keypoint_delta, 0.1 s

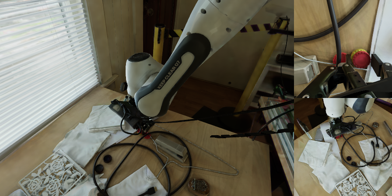R -20 578 479, 1 100 1, -71 0 71, 39. Camera 600, 1 64 77, 100 -1 0

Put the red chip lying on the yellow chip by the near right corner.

R501501501502501495495500501
